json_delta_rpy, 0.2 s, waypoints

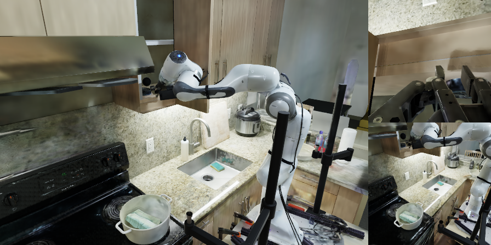R 627 165 673, 71 -27 -65, 34 94 -2, 27. Camera -334 938 977, 66 -66 -36, -71 -71 0

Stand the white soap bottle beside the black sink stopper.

{"arm": {"position": {"x": -35.2, "y": -26.8, "z": -91.3}, "rotation": {"roll": -1.2, "pitch": -3.9, "yaw": -8.1}, "grip": 0.30}}
